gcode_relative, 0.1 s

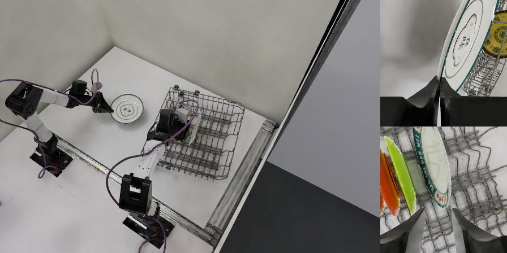R 384 -246 190, 80 -14 -58, -7 -99 14, 33. L 345 209 69, 60 -61 -52, 25 -47 85, 3. Camera -151 -598 1257, 45 28 -85, 53 -85 0

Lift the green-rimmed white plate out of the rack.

T1 G91 G1 X0.0 Y0.5 Z-0.8 A-0.4 B-0.2 C0.0 S33.6
T2 G91 G1 X0.1 Y2.3 Z-1.6 A0.2 B0.0 C-0.2 S0.0
